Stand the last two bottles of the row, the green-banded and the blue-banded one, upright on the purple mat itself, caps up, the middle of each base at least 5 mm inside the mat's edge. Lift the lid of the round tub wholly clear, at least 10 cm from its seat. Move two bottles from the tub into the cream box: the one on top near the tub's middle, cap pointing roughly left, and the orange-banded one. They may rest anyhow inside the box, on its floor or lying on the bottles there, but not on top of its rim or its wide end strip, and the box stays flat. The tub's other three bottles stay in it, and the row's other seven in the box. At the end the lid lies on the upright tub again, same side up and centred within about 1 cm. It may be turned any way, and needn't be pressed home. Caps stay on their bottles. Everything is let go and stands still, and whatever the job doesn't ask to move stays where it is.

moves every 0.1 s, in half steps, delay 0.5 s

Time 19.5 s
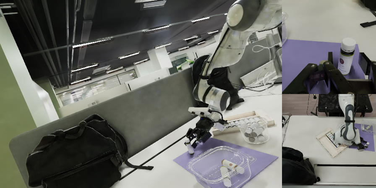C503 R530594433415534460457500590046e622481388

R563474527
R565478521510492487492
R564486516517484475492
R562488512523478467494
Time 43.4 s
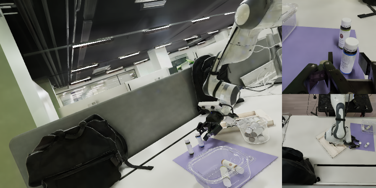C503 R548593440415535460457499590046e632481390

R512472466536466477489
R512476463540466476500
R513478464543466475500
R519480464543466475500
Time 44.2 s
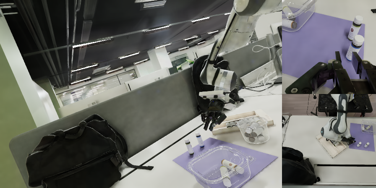C503 R561585440429553453441491580022e631468385

R523482465542464477500
R522480463542464477500
R520478465542464477500
R520478465542464480500
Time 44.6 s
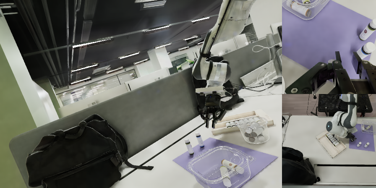C503 R563582435445570455427486567022e625456378

R520476465542462480500
R522476466540462478500
R521476468540462478500
R519478469539462477500
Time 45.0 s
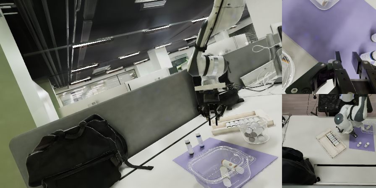C503 R567579431462584462415485550022e621446369

R518480468537464476500
R517482470536464475500
R514484470534466473500
R512486472532466472500
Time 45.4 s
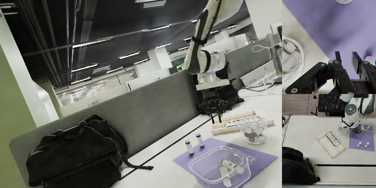C503 R570576426480594474406488531022e618437358

R511486470532466472500
R510490472531466471500
R507492472528466471500
R506494474527466470500
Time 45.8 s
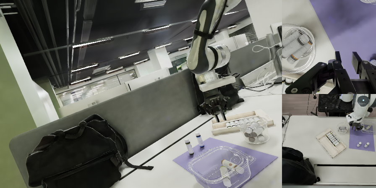C503 R574573421497599489401498511022e617431348

R504498475525466469500
R503500477523466467500
R506500477522466466500
R509498479522466463500
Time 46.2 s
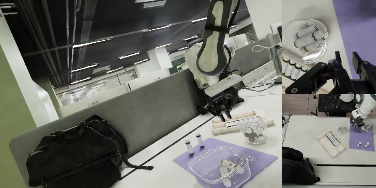C503 R578572416515599505401516494022e616428341

R509496479522468463500
R509496479523468462500
R509496479523466462500
R506498479523466462500
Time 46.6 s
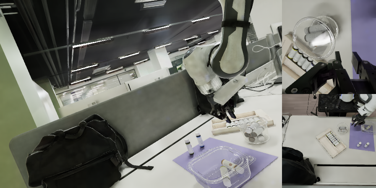C503 R580573411530593521408534480022e615427337

R505500478523466462500
R502504478523466462500
R499508479521466461500
R497510478521466461500
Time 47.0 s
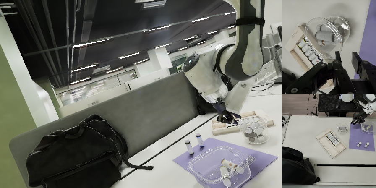C503 R584573407542583537421554470022e612427334

R497512478521466461500
R496514479520468462500
R492514481516470467500
R490514484515474471500
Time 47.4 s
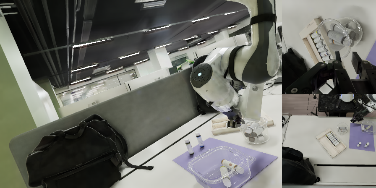C503 R587572403550568554439571466022e609427332

R486514492509482482500
R488514493508484483500
R488512493509482482500
R490512490512480479500
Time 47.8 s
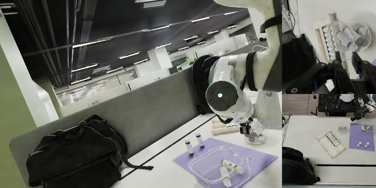C503 R590572399552552568459585466022e602430331

R488514486511482480500
R484516488507486485500
R482516493502490491500
R481514498501494496500
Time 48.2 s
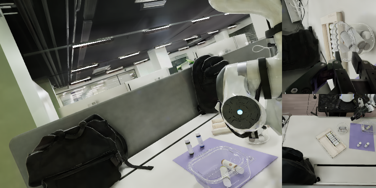C503 R591572397550542576472591468022e597432330

R482510501
R482510501
R482510501
R482510501
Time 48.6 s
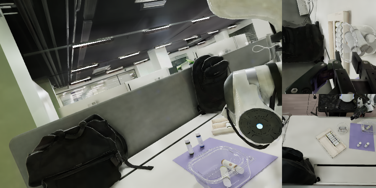C503 R592572395548534581482594471022e593434330

R486510502
R492508504
R498506503
hold
hold
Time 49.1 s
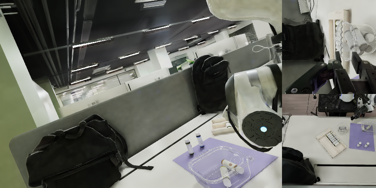C503 R591573395547534582483594471022e592435330

hold
hold
hold
hold
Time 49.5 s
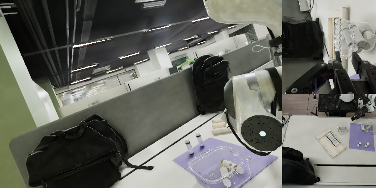C503 R590574395546533582484594471022e591436330

hold
hold
hold
hold
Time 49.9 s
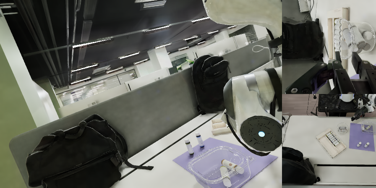C503 R590574395547533582484594471022e590437331

R506520512
R513544526
R518568538
R523586544
R517576534
R516560531
R515540532
R517526537
R520520539
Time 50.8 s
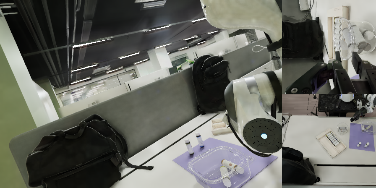C503 R591577398546532583484595472022e588439333

R516518528495502503500
R510518516495502503500
R505518507
R503516502
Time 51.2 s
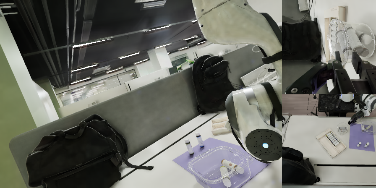C503 R594583404546531583485595473022e584445338

R502516501
R502512501
R502506501
R500500500
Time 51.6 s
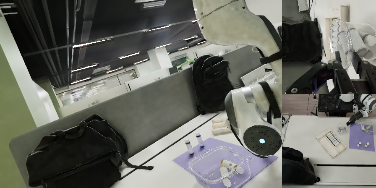C503 R596584408547531583485595473022e585445340

R498494499
R498490499
R498488499
R498486499
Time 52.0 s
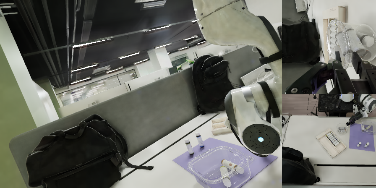C503 R596585408547534582483594471022e585445340

R497484498
R496480499
R496478499
R497476500
R498474499
R498474499
R500472497
R501470498
R502468497
R502468497
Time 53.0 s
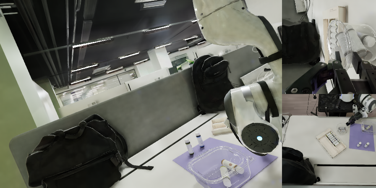C503 R597585408547534582483594471022e585445341

R504466495
R504468495
R504470495498498496500
R502472494497498495500
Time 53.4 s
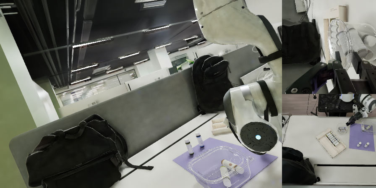C503 R596584409547534582482594472022e586444340

R502474494497498495500
R502474494498498496500
R503476493
R503476493
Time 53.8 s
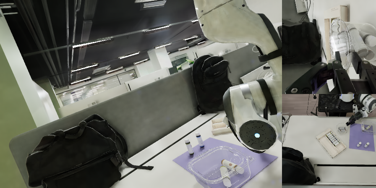C503 R596583409547534582481594472022e586444340

R504482495
R502488497
R501494498
hold
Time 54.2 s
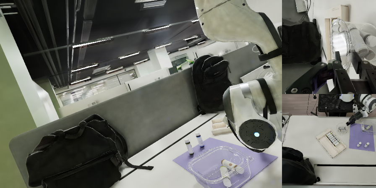C503 R596582409547534582482594471022e587443340

hold
hold
hold
R500504500
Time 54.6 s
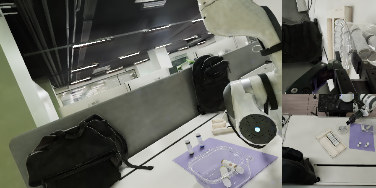C503 R597580409546534582483594470022e589441338

R500504500
R500504500
R500504500
R500504500
R500510500497500500500
R500516503496500502500
R500522503493500502500
R500528503491500505500
R499530504489500507500
R499532507489500507500
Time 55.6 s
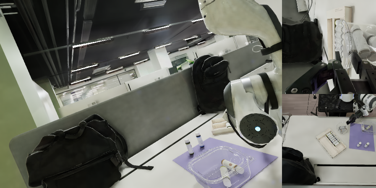C503 R597579408547534582483594470022e589440338

R498532509487500507500
R500532510487498507500
R498526512489498507500
R500520513492496504500
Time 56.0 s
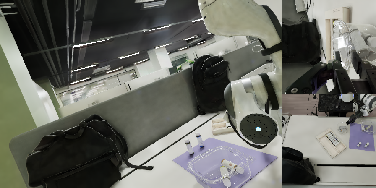C503 R597581408547536581483593469022e589441338

R497512513495496503500
R496508512496496502500
R497506510496496502500
R497504510496496502500
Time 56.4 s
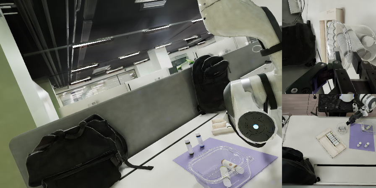C503 R597584407547540579480592465022e589441339

R497500510496496502500
R497498510496496502500
R497496510496496502500
R497492510496496502500
R498490512496496502500
R498488512495496503500
R498486512496496505500
R497486510496496505500
R498486509495496503500
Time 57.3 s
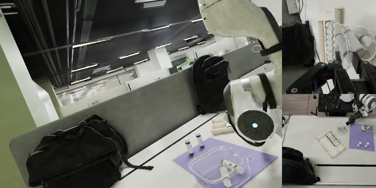C503 R597584407547541578480591464022e590441340

R499486507495496503500
R501486506495496503500
R502484504495496503500
R502484504495496503500
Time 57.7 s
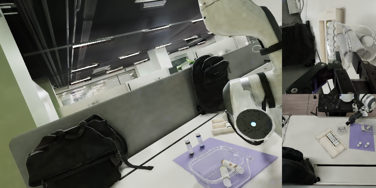C503 R597583408547541578480591465022e590440339

R503484502495496503500
R502486501495496503500
R504490501495496503500
R503492500495496503500
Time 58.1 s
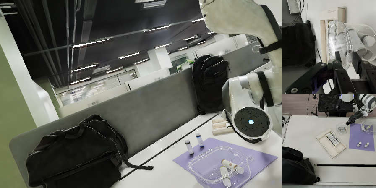C503 R597582409547541578480591465022e591440339

R504494501495496503500
R504496501495496503500
R503496502
hold
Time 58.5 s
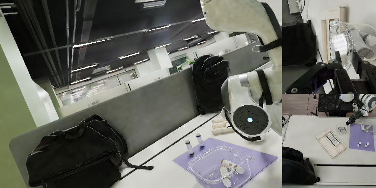C503 R597581409547541578480591464022e592439339

hold
hold
R497502498
R497504498
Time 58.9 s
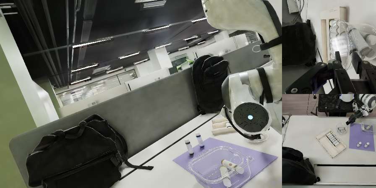C503 R597580409546542578479591463022e593438339

R496504499
R496504499
R496504499
R497504500
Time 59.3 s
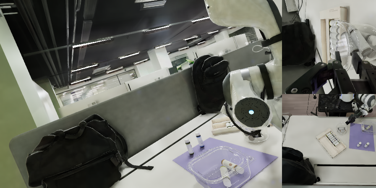C503 R598579410545544578479590462022e596436338

hold
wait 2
R503504505508500496500
R505506509513500493500
R506506515519500489500
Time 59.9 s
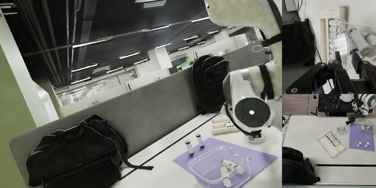C503 R597580409544544578479590462022e595436338

R505506519523500490500
R504508521526502490500
R504508521526502490500
R502508517521502493500
R500506510515502497500
R501500506511502499478
R500498503510502500478
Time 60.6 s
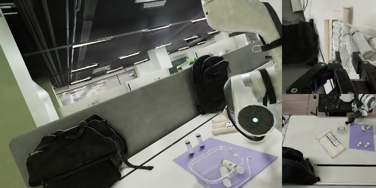C503 R599580411546538580484593466022e592439340

R500498503507502501481
R500496503507502501490
R500498500506502502494
R500500500504502501494
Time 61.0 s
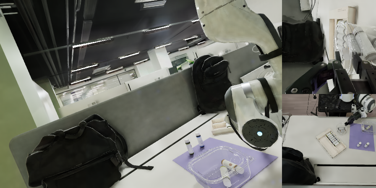C503 R599581413547530583487595472021e587444341

R500500500503502500494
hold
hold
hold
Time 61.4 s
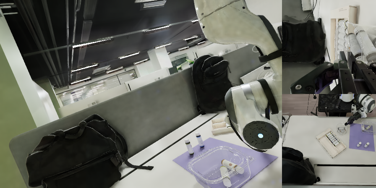C503 R599581413547529584487596474006e586445341

hold
hold
hold
hold
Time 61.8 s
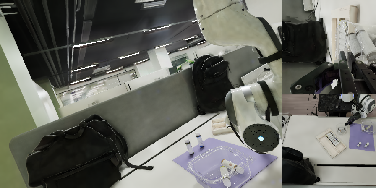C503 R599581413547527584487596476005e585445341

hold
R501456498
R501412498
R500370500
R500338500
R494344526494500501495
R489360552493502502495
R487408571492502501495
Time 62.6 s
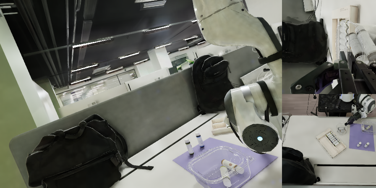C503 R599580413548527584487596477005e586444340

R485454583490502503495
R480488586489502501495
R474510594489500501495
R467522599490500500495
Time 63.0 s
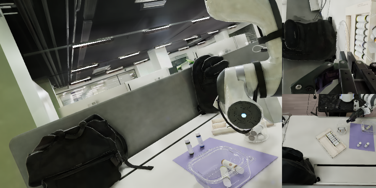C503 R596562417548526584486597478005e597434335

R466530601490498500495
R467548596491498498495
R469566590491498498495
R472576583493498497495
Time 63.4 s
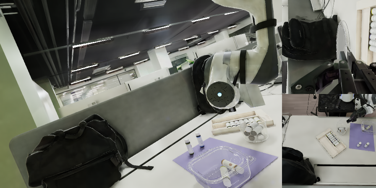C503 R593552428550529582483596476005e605429334

R478590567494496498495
R483600553495496496495
R486606543
R490610535
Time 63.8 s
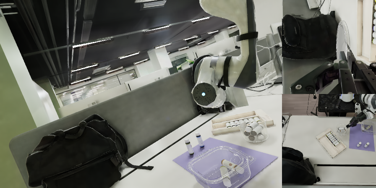C503 R589555440551532580481595474005e601434339

R491612531
R492610527
R491580524499496504495
R491572521499494504495
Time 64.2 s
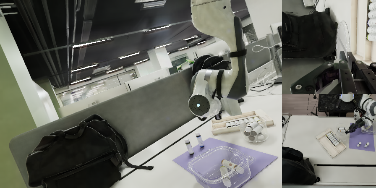C503 R586566447552533579482594472005e593443347

R491564518499494504495
R493550515498494503495
R494536513498496503495
R494524513498496503495
